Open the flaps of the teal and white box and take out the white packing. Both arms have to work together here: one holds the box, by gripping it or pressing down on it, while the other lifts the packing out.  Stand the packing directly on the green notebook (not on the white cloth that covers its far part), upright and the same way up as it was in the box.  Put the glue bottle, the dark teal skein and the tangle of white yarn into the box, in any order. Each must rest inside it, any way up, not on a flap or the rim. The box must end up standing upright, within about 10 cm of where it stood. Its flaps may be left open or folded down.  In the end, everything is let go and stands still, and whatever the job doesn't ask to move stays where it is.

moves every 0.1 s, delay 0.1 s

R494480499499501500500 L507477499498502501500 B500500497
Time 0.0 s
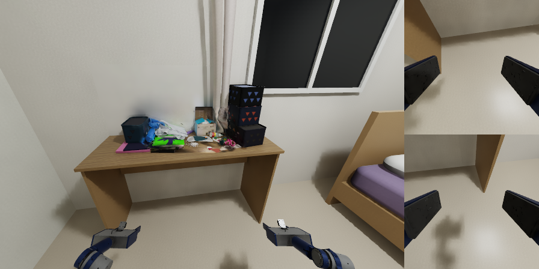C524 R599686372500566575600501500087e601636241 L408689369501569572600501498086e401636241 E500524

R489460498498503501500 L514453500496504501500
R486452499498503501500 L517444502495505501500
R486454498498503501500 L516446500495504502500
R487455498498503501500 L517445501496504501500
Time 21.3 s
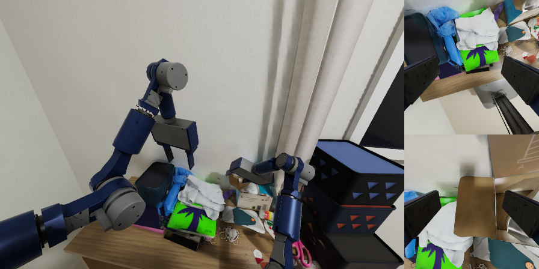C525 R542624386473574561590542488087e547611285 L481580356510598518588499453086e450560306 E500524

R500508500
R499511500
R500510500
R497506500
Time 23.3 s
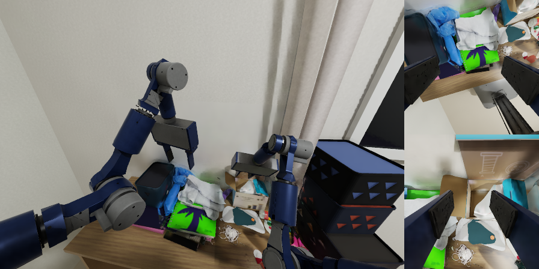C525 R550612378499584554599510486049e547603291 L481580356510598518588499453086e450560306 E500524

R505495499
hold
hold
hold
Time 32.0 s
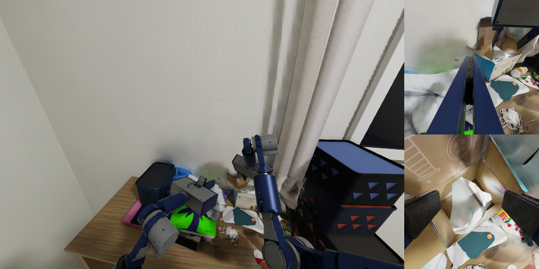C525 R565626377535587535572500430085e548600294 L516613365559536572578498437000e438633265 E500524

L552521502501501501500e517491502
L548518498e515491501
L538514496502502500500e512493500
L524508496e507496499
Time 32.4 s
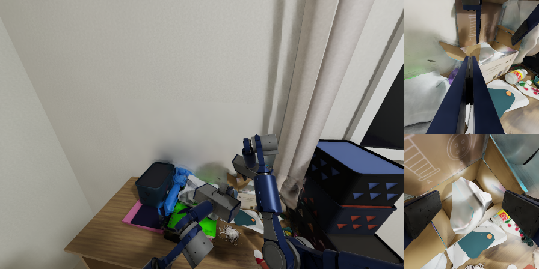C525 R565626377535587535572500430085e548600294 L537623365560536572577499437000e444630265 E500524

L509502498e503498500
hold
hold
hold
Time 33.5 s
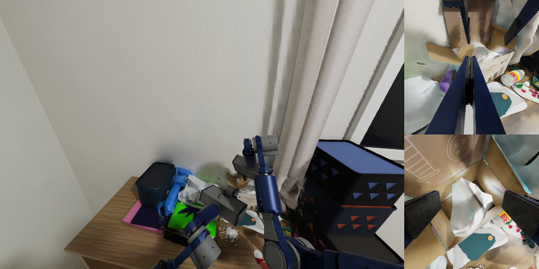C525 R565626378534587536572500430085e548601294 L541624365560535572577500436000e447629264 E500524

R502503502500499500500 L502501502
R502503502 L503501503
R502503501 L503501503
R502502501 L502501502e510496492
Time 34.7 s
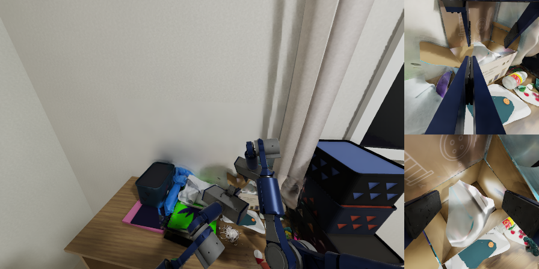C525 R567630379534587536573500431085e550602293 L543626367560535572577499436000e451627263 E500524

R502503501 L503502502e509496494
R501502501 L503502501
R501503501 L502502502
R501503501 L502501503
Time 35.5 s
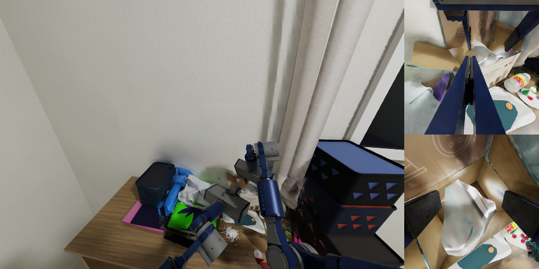C525 R568633380534587537574500432085e550604293 L545627369560535572577499436000e453625263 E500524

R501503500 L502502502
R501504501 L502502502
R501504501 L502501502500501501500
R501503500 L502501501
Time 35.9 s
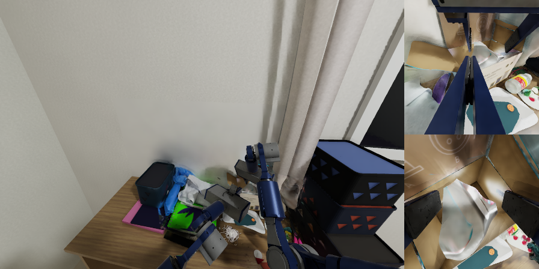C525 R569634380534587537574500432085e551605293 L546628370560535572577499436000e453625264 E500524

R500503500 L501501501
R500504500 L501502501
R501504500 L502503501
R501504500 L502502500
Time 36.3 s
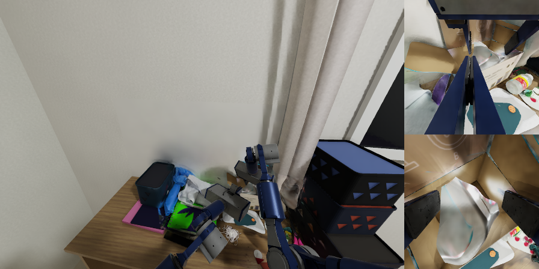C525 R569636380534587537574500432085e551605292 L546628371561535571576500435000e453624265 E500524

R501502500 L501501500
R501502500 L501502500
R500504500 L501503500
R500504501 L501503500
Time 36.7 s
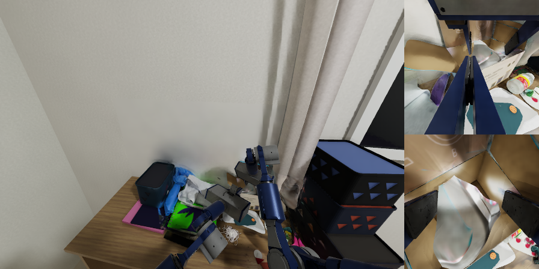C525 R569637380534587537574500432085e551606292 L547629371561535571576500435000e453624265 E500524

R501504500 L501503500
R501503500 L501502500
L501503500
L501504500
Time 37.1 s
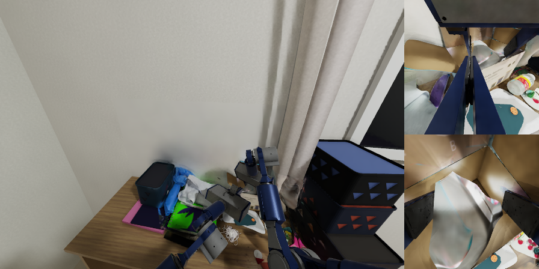C525 R569638380534587537574500432085e551607292 L547629371561535571576500435000e453624265 E500524

L500505499
L500505499
L501505499
L501506499
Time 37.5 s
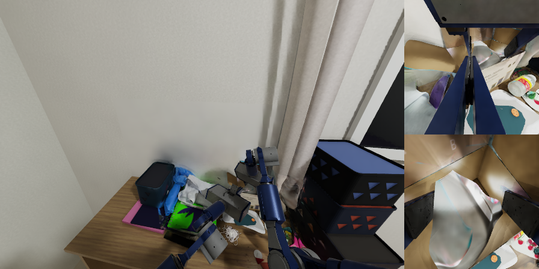C525 R569638380534587537574500432085e551607292 L547629372561534572576500435000e453624265 E500524

L500500500
L500500500
L500503500
L500502499
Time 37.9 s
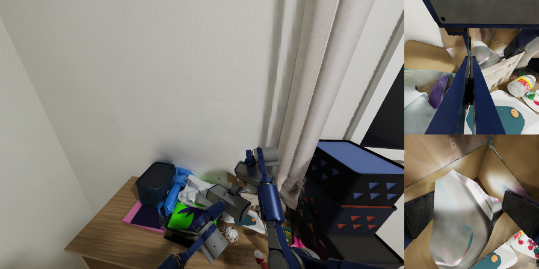C525 R569638380534587537574500432085e551607292 L548629372561534572576500435000e453624265 E500524

L500503499
L500504499
R500500500500500500495 L500503499
R500500500500500500495 L500503499
R500500500500500500492 L500503499
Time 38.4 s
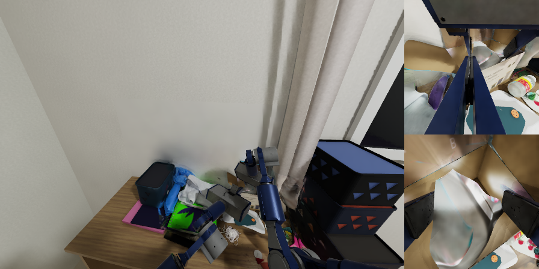C525 R569638380534587537574500432082e551607292 L548629372561533572576500435000e453624265 E500524

R500499500500500500492 L500503499
R500500500500500500492 L500503499
R500500500500500500495 L500502499
R500499500500500500495 L500503499
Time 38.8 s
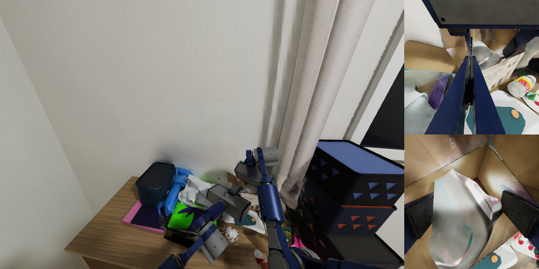C525 R569638380534587537574500432079e551607292 L548629372561533572576500435000e453624265 E500524

R500499500500500500506 L500503499
L500503499
L500503499
L500503499
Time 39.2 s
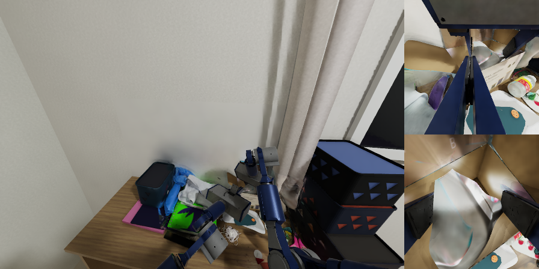C525 R569638380534587537574500432079e551606292 L548629372561533572576500435000e453624265 E500524

L499503499
L499503499
L500502499
L500503499
R500493500 L500503499
R500486500 L500503499
R500477501 L500503499
R500471501 L500503499
R500467501503500500500 L500503499
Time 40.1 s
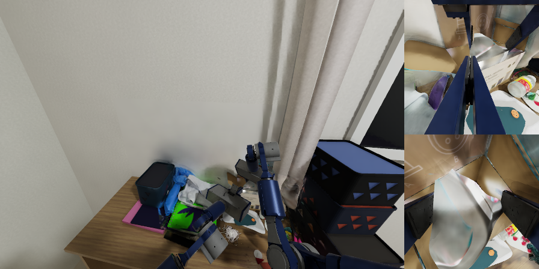C525 R569632381534587536573500432079e551604293 L548629372561533572576500435000e453624265 E500524

R500466501506500499500 L500502499
R499467498509500498500 L500502499
R499468496511500498500 L500503499
R499472492508500499500 L500503499
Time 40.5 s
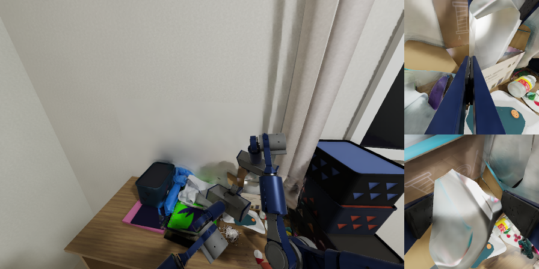C525 R569618380536582545573506432079e550601294 L548629372561533572576500435000e453624265 E500524

R499475490506500499500 L500503499
R499476484502500499500 L500503499
R499478478498500500500 L500503499
R499475473495500501500 L500503499
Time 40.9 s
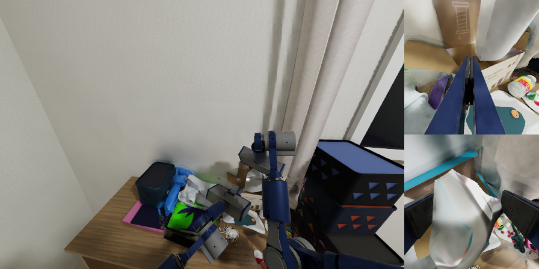C525 R569608374537579549573508432079e548601293 L548629372561533572576500435000e453624265 E500524

R499474470492500502500 L500503499
R497474471493500502500 L500503499
R496475472494500502500 L500502499
R497480478494500501500 L500502499
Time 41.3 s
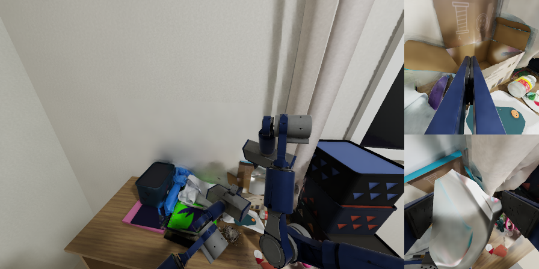C525 R568597362535584541573503432079e545593296 L548629372561533572576500435000e453624265 E500524

R497484483495500501500 L500503499
R498492491 L499503499
R499497498 L500503499
L500503499
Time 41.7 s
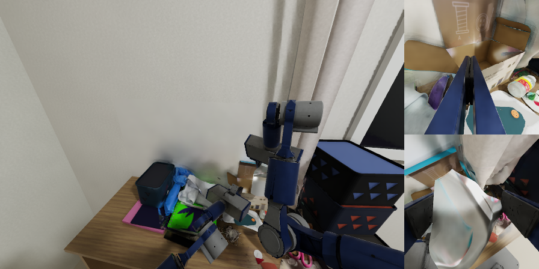C525 R567592356533587537573500432079e544588297 L548629372561533572576500435000e453624265 E500524

L500503499
L500503499
L500503499
L500502499
L500502499
L500503499
L500493499
L499484499
L487473492
L475466485
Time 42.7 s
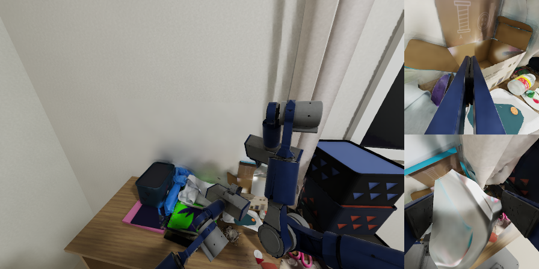C525 R567592356533587536573500432079e544588297 L546627371560536571576500435000e453624265 E500524

L467468488499500500514
L463472494498499501512
L461471498498499502516
L460471499497500502511
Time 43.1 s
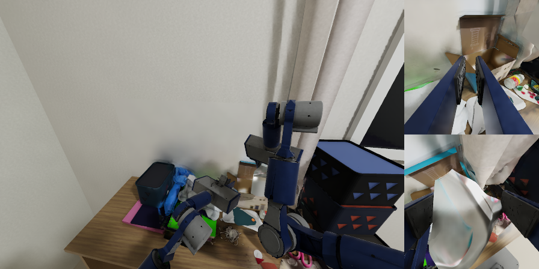C525 R567592356533587536573500432079e544588297 L532613367560537571577500436016e449626266 E500524

L459471499497500502516
L459471499498499502513
L460471499498499502516e505489513
L460471499497499502513
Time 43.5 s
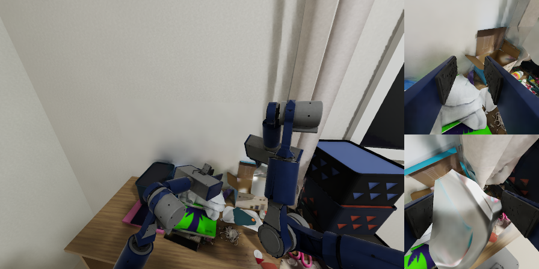C525 R567592356533587536573500432079e544588297 L514600366558542570577500437040e448624273 E500524

L460470499497500502516
L460471499498500502513
L460470499498499502517
L459470499498499502513
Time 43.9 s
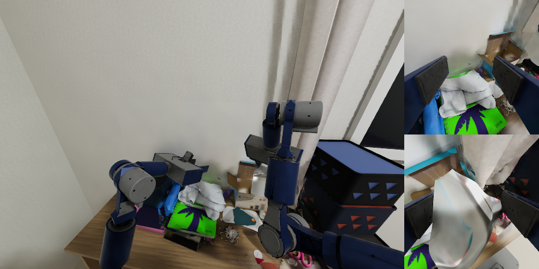C525 R567592356533587536573500432079e544588297 L497588366555547569578500438065e449616282 E500524

L460470499498500502516
L461471499498500502512
L478482499
L495495499
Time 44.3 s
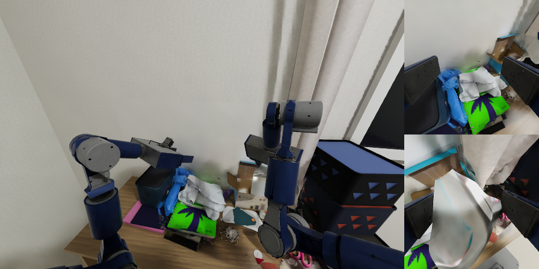C525 R567592356533587536573500432079e544588297 L481576366553550569579500439085e448605293 E500524

L501503500
L501502500
L501502500
L501502500
L501501500
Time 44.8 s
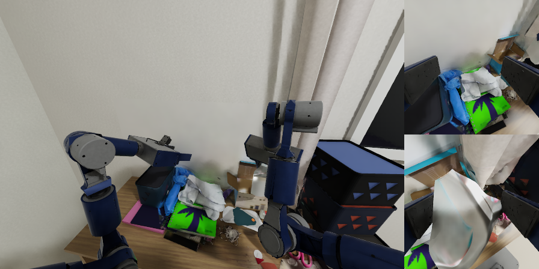C525 R567592356533587536573500432079e544588297 L480575366553550569579501439085e448604294 E500524

hold
hold
hold
R498501501500498499500e500501500
R491503506499492499500e500502499
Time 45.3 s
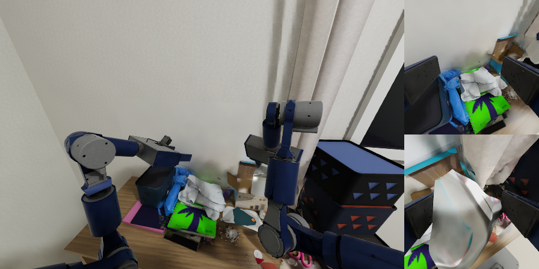C525 R567592356533587537574500432079e544588297 L480575366553550568579501438085e449604294 E500524

R481507511497484498500e500503499
R470511514496477498500e500504498
R461514515495470498500e500506497
R452517514495465497500e500507497
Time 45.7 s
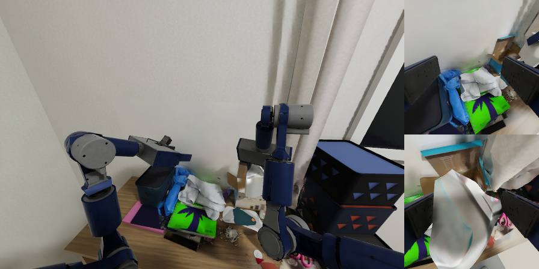C525 R557596361525588541590495456079e544589297 L480575366553550568579501438085e449604294 E500524

R444520511495461498500e501509496
R438522506495458499500e501509496
R435522500496457500500e500509495
R433521493497457501500e500510495
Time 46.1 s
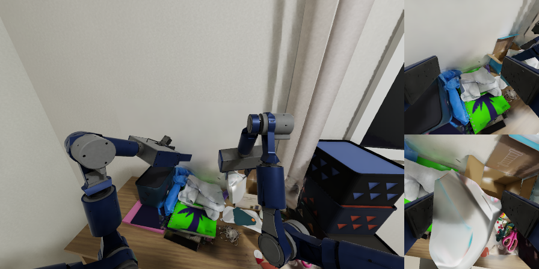C525 R533604365502590543598491515079e544593295 L480575366553550568579501438085e449604294 E500524

R433520486498458502500e501509495
R436518480499460504500e501509495
R441514476499463506500e500508495
R447511474499467506500e500507495
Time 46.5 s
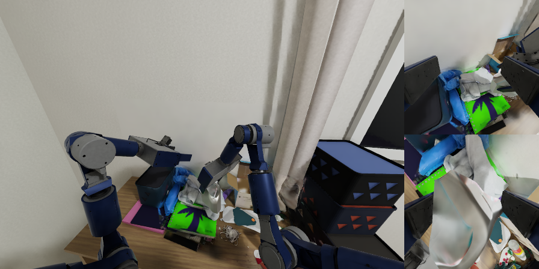C525 R505612359474591533571495570079e544596293 L480575366553550568579501438085e449604294 E500524

R455507474500472506500e500506496
R465505477501477506500e501506496
R475503483500484505500e500504497
R486501490500491503500e500501499
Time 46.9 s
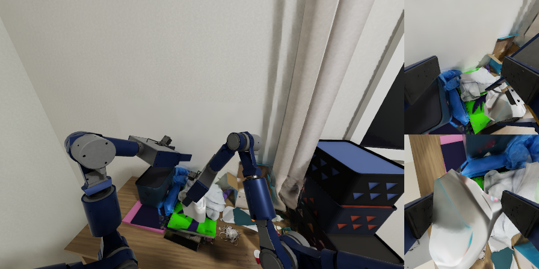C525 R487615349456588520540499592079e544599291 L480575366553550568579501438085e449604294 E500524

R494500496500496501500e500500500
hold
hold
hold
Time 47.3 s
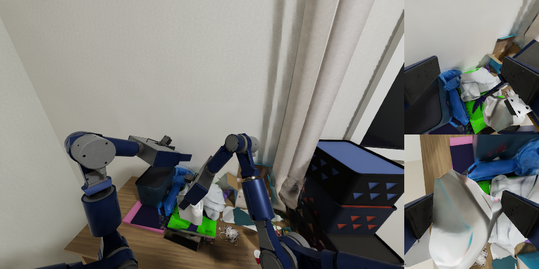C525 R485616347454587516534500594079e544599291 L480575366553550568579501438085e449604294 E500524

hold
R499504502
R499508505
R499510506
R498511507
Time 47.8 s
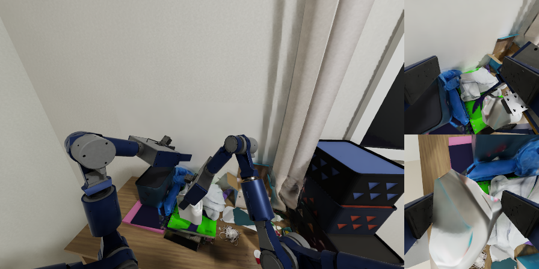C525 R484617348454587517534500594079e545600291 L480575366553550568579501438085e449604294 E500524

R498511507
R498511506
R499511506
R499510506
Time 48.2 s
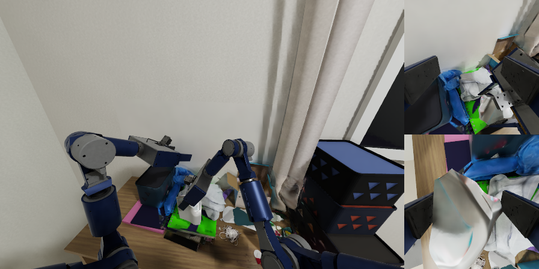C525 R483622351454587517534500594079e546601291 L480575366553550568579501438085e449604294 E500524

R498510506
R498509505
R499508504
R500508504
